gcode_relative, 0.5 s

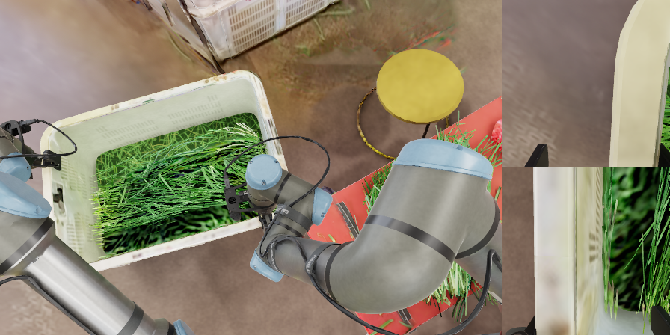R 435 75 298, -4 14 -99, 99 16 -2, 88. L 640 705 311, 0 0 -100, 15 -99 0, 87. Camera 147 -21 1496, 33 9 -94, -10 -99 -13

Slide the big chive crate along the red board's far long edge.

T1 G91 G1 X11.2 Y-4.8 Z3.6 A0.2 B-0.2 C1.2 S87.4
T2 G91 G1 X-3.0 Y-2.3 Z-0.5 A-0.1 B0.1 C1.1 S87.4
